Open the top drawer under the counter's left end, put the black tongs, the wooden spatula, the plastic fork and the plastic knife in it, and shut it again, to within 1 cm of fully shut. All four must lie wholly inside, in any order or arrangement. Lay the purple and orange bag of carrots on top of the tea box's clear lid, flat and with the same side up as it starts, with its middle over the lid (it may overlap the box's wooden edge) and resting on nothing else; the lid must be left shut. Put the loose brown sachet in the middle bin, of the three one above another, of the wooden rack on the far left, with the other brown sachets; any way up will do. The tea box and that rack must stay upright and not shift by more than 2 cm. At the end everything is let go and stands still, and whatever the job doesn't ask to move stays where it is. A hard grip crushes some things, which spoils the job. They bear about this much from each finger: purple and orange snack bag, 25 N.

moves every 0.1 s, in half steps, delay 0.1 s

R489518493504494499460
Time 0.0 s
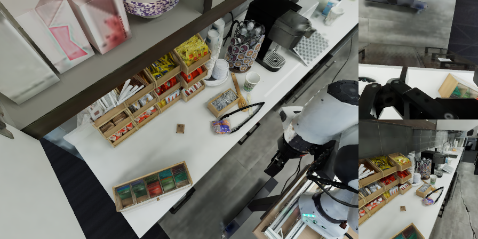C563 R576663289499599487434489426087e682598240

R478538487506490500460
R454578474516478498460
R436614466523466498460
R421644459532454495468
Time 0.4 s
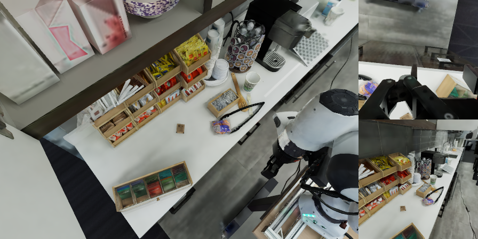C563 R571670286500600491440493421055e679597241

R415660454536446493478
R411664454540440494488
R406664453540436494500
R404662454542434493500
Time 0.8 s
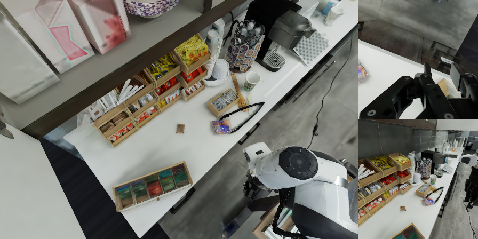C563 R557696277502599515468515406032e667594246

R402662453540434494500
R399662450540434494500
R399660452536438493500
R420618461522456496500
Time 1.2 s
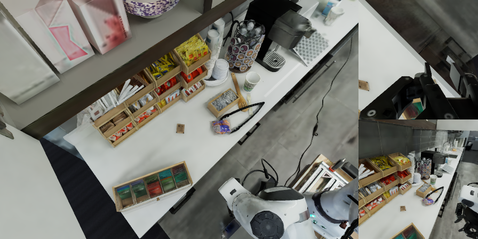C563 R547716271498592538499538408032e651594253

R411616456518458496500
R426578472510472498500
R416596467518464498500
R410618458526458495500
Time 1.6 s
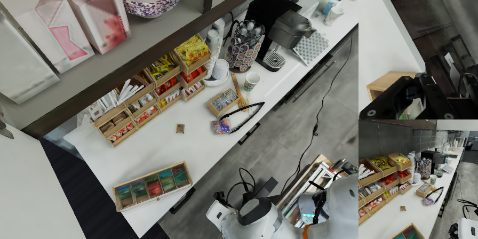C563 R538731266491589545518546413032e630599266

R399642445535450496500
R394664437534450494500
R390676438534452494500
R391674465530462493500
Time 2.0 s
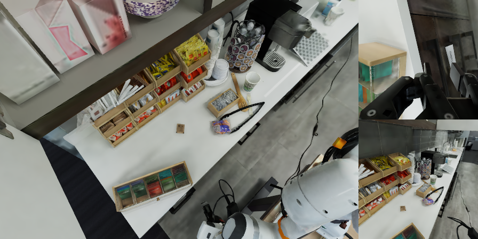C563 R525751258478580556542560431032e608614272

R396670489526470495500
R412644521518482498500
R427618544511492500500
R443582548506498500500
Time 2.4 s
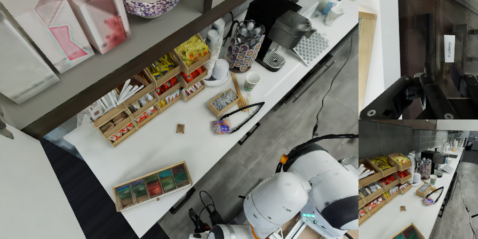C563 R513776259473575560551564443032e591634271

R456552544
R468524524
R477508508
R485500499
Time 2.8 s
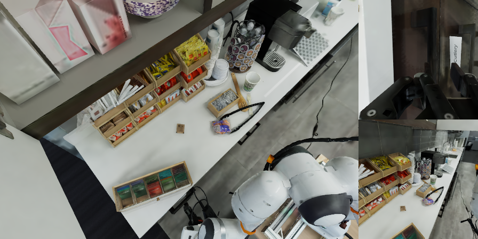C563 R510781263473574562550565443032e587640272

R489498500
R493498498
R493500498
R493500498
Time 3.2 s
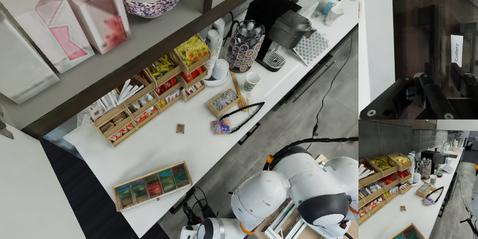C563 R509781263473574561551565444032e587641272

R496500499
hold
hold
hold
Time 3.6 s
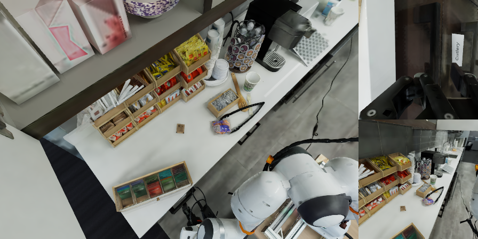C563 R509781263472574561551565445032e587641272

hold
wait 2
R492514514
R486530526
R482544538
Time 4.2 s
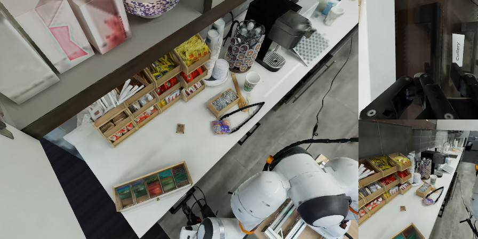C563 R508781264472574561551566445032e586642272

R481554541
R483552534
R485544524
R490530512
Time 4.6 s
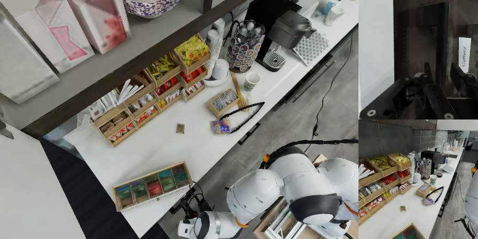C563 R506788270472573562551566445032e585646273

R493516505
R496508499
R497504499
hold
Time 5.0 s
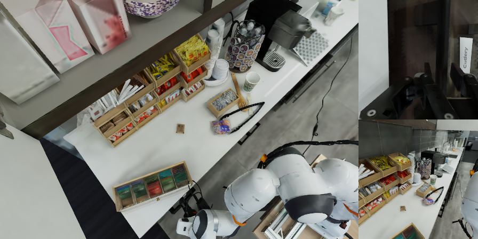C563 R505789271472573562551566445032e584648273

R502504499
R502504499
R502504499
R502504499498500501467
R500504500498500501467
R501502502498500501470
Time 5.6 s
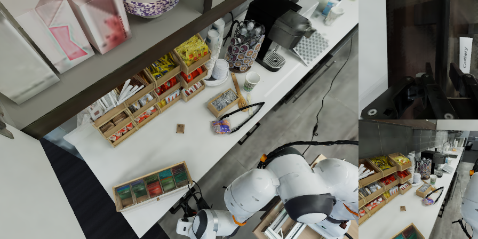C563 R505790271472574561552566445020e584648273

R501500502500500500480
R502502499500500500483
R502502499500500500483
R513502489500500500483
R525502476
R548502451
R573502425
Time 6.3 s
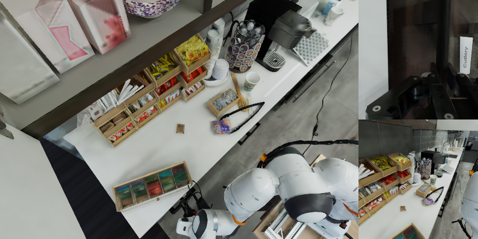C563 R505790271472574561552566445017e584648273

R600502393
R623502370
R635502355
R641502351
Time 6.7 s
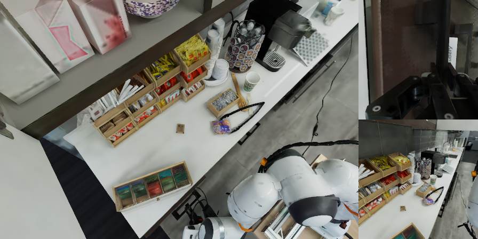C563 R515790259471573562551566445017e585646269

R639500351
R635500355
R628500362
R624500367
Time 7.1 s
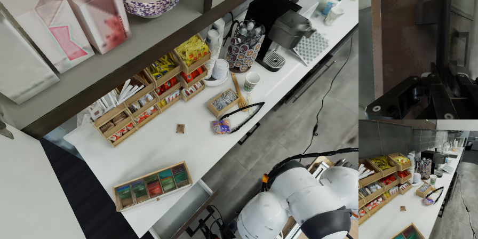C563 R533790240471573562552566445017e585643260

R610500381
R600500393
R576500417
R558500438
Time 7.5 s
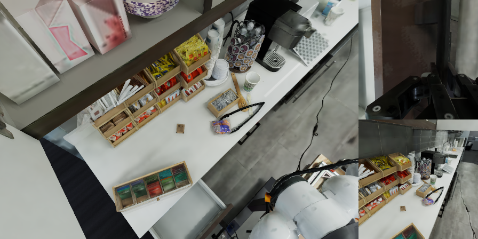C563 R547790225471574561552565445017e586643252

R536500464
R520500480
R511500490
R508500493
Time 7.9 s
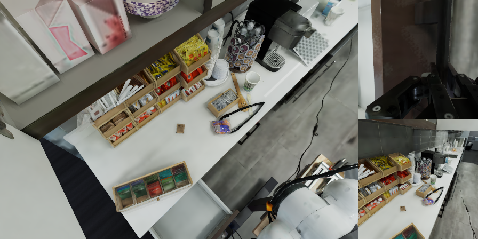C563 R551790221471574560552565445017e586643249

R508498493501504502525
R508498493501504502525
R508498493501504502525
R505496496503504501517
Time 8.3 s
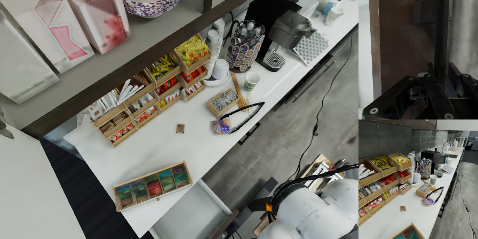C563 R551790219471575560552565444034e586643248

R501494504503502501507
R497494510
R497494514
R497494514
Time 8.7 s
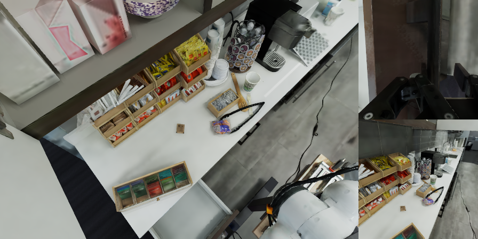C563 R552791219472575560552565444042e587643247

R497494510
R498492505
R499492503
R498494501
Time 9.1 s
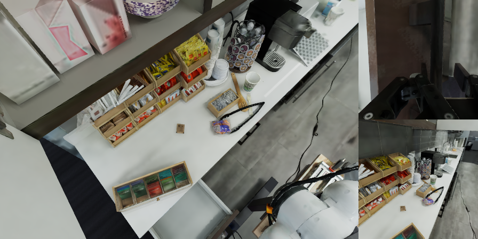C563 R552791220472574561551565444042e587643247

R498494501
R500494500
R500494500
R502496499
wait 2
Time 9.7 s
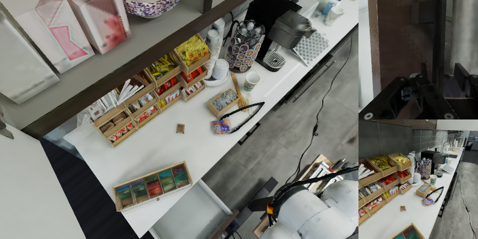C563 R551790219471574561551566444042e587643247

R503500503
R503500503
hold
hold
hold
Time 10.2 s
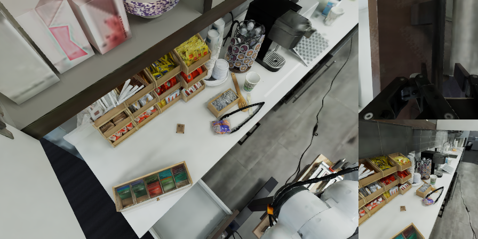C563 R552790220471574561551566445042e587642247

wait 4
R504482488
R508462476
R512418462
R513378453497498499500
R515340482492496496494
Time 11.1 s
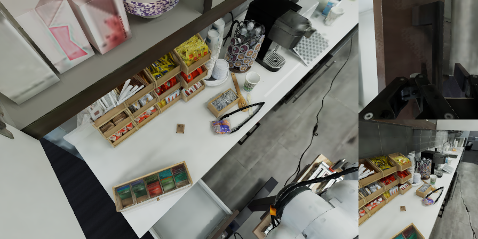C563 R553783216473574561550565443042e590636248

R513318519489494493494
R524342589486494492495
R533376643482494492500
R547422683479494490500
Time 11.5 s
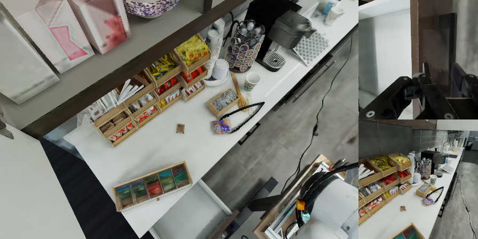C563 R555760220475578557552560440036e603618255

R559450698479494489500
R565464696479492489500
R561464686478490491500
R555462680479490495500
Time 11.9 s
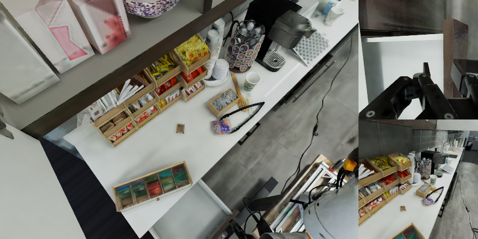C563 R564757250482586548555549433035e622603265

R550462678479488495500
R547462676479488495500
R544464673477488496500
R542466674477488496500
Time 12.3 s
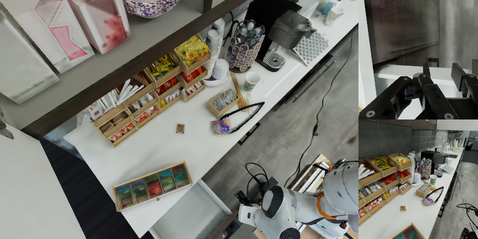C563 R573753278486592538558538428035e638596267

R541468672477488496500
R540472675476488494500
R540474673476488494500
R540476675476488494500
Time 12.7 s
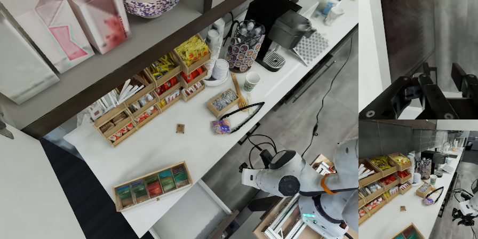C563 R581749304490596527559527424035e645594271

R544478684476486494500
R550476701476486494500
R559476721476486492500e497510550
R564476741476486492500e489516568
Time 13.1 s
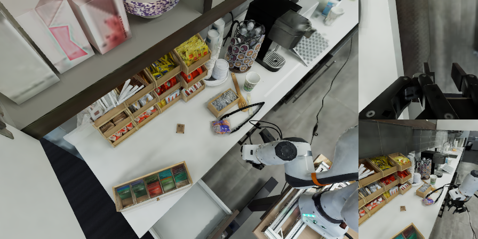C563 R587746326493598518560519422035e648594274

R568476756472486489500e478524587
R565482753472486489500e468532605
R557492745472486489500e460542623
R543514710476486492500
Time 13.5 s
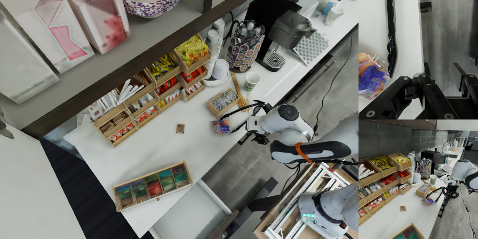C563 R597740353496599509561510422035e648595280

R526538665480488492500
R505560602485488493500
R493570562487490494500
R489558534490492495500
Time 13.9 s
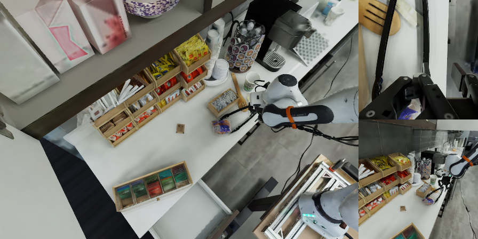C563 R602743373498600503563503423035e644600292

R490542521492492496500
R491526516494492496500
R492518514495492498500
R493514511495492498500
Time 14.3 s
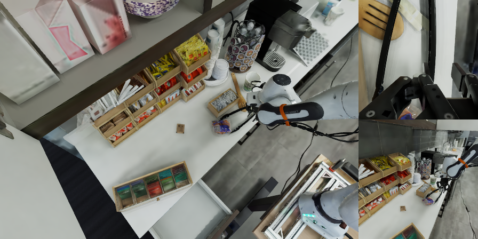C563 R601745374498600502563502423035e642602296

R495516510495492498500
R495516510497494497500
R496514508
R499510504
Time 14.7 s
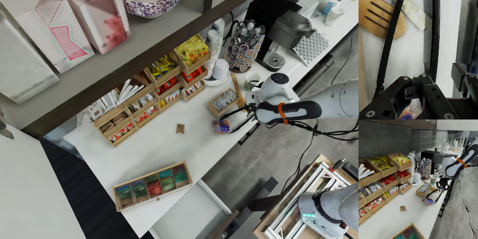C563 R600747375499600500565500424035e641603297

R503504503
R505500502
R504496501
R504494499
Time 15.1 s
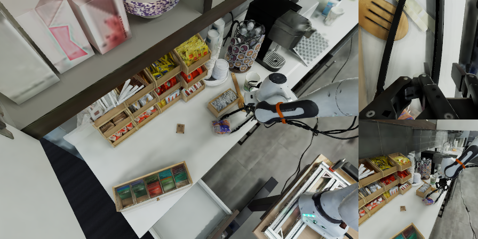C563 R600748375500600499566500425035e641604299

R501496497
R501496496
R501496496
R501496496
R501496496
R501496497
R501514496
R501530496
R501548496
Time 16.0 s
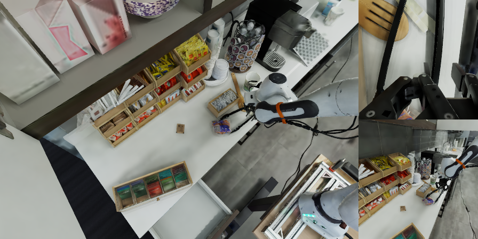C563 R601748375500600499566499425035e640604300

R499562498
R497564503
R496560508
R495544508
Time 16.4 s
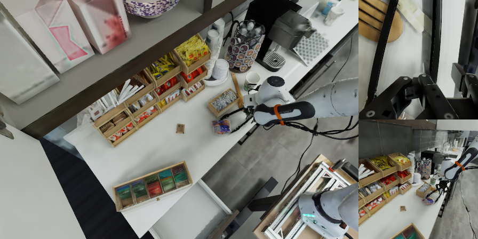C563 R601754374501600498566498425035e639606302

R493530511
R492520514
R492514514503502503500
R492514514503502503500
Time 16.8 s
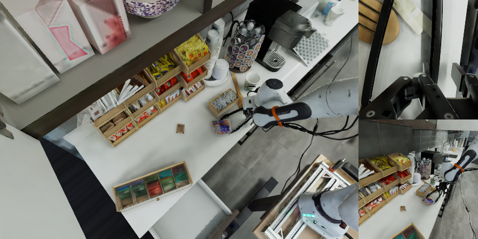C563 R601756373501600498566498425035e638607303

R492514514
R493514511503502503464
R495514508503502501464
R498510505501502502467
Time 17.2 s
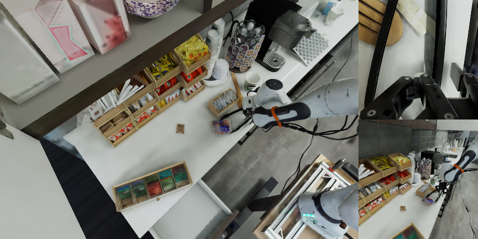C563 R601758375500600500566500425022e638608304

R497504503501502502477
R498500501500502500487
R499500498500500500489
R501502496498500501490
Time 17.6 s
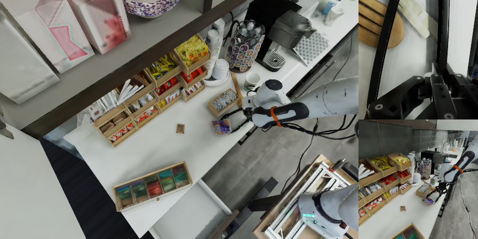C563 R601758376500600500565500424010e637609305

R501502496498500501490
R501502496
R501502496
R501502496
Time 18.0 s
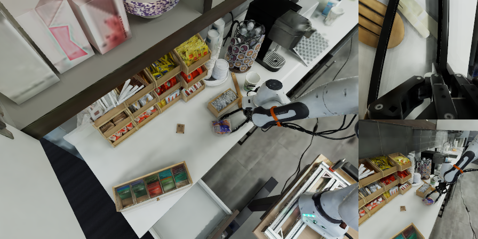C563 R600758376499600500565501424010e638608305

R501502496
R501502496
R501502496
R501502496
R501480496
R501456496
R501418496
R501382496
R493350481
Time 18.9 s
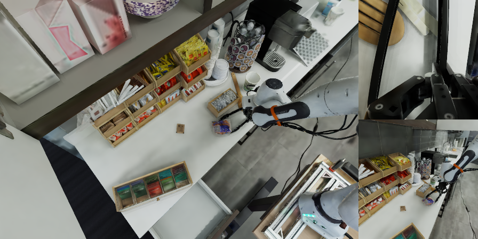C563 R600754375499600499566499425010e639606302

R486330462
R462356414
R442388370
R428430332
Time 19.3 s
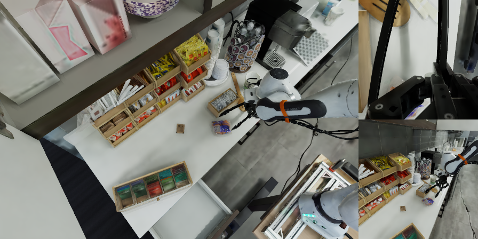C563 R593736369498600498567500426010e643600291

R424458315
R426470314503504497490
R429472324506506498490
R428470332506506500490
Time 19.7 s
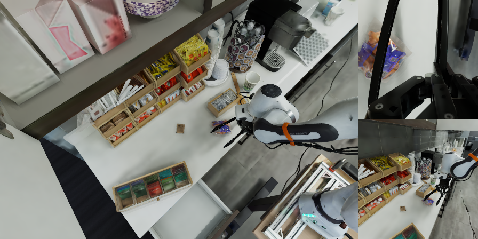C563 R577734337501600496568497427010e645595278

R427470339507508502490
R423470343508508504490
R422470343508508504490
R420472346508506504490
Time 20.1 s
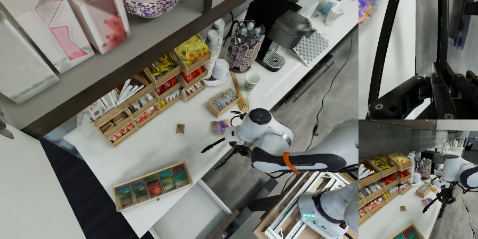C563 R566733315501600496568496427010e644594271

R417472347508506504490
R415474348508508504490
R409474350508508504490
R404474352506508504490
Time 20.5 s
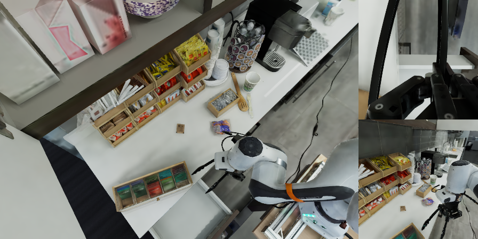C563 R553731289501600497568497427010e642594266

R400480353506506504490
R399486356505506502490
R397490357504506501490
R395508357504506499490
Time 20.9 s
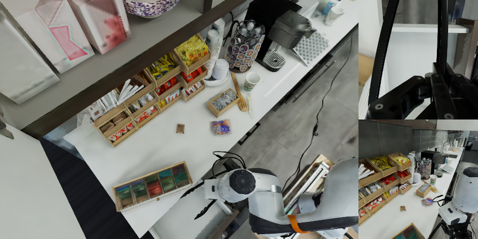C563 R540730264499600498569500427010e636596265

R395526357504506499490
R401568374503506497490
R408604389503506497490
R427644422503508497490
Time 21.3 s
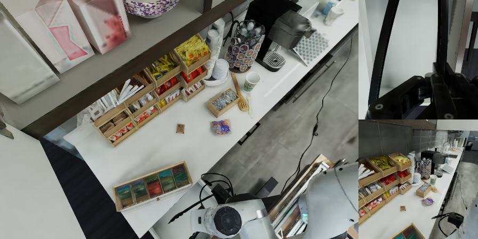C563 R528736241499600498569499428010e622603268

R437674450504508499490
R451692482503508503490
R460698500503506503490
R462696514506506504490
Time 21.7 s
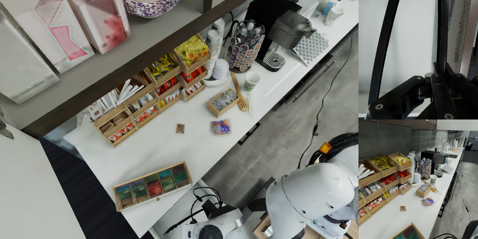C563 R525762234502600497568497427010e603618270

R461690521506504506490
R434650547506504506490
R411614571506504506490
R397570584507502508490
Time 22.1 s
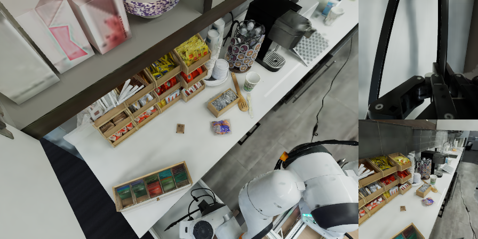C563 R522788237503600497566495425010e590635271

R393544592507500508490
R419534570506498506490
R448534549508498504490
R472524527507498502490
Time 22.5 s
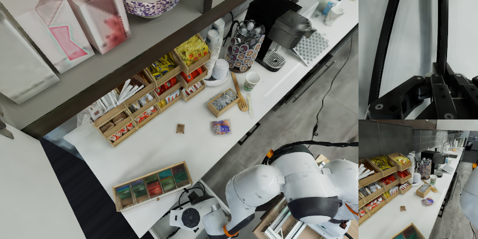C563 R510795247500600496566497425010e586645274

R485514516509498501490
R488504513509498501490
R488496515509496501490
R488492515509496501490
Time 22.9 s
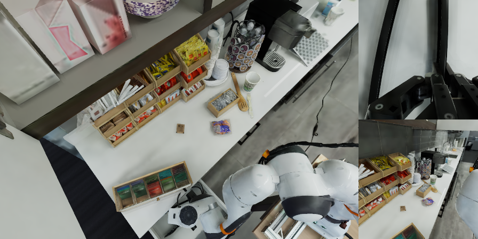C563 R509798247500600496566497425010e584648274

R489492517509498501490
R492492518509498501526
R497492514508498499526
R501494508506500500526
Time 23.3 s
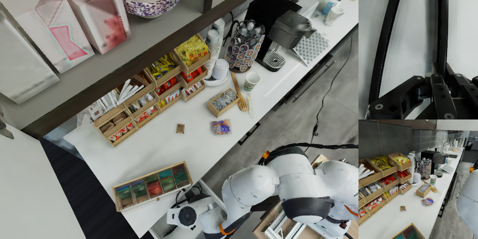C563 R508797249499600498567499426019e584648273

R504494505504502499516
R505494502502502499507
R505494502
R503494503
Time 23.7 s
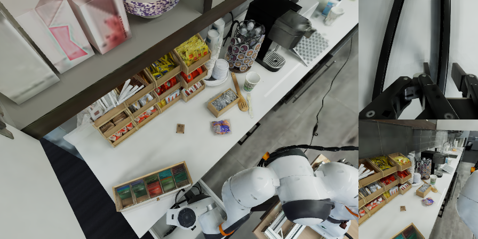C563 R507797249500600500567500426035e584648273

R504494501
R506496500
R506498498
R506500498
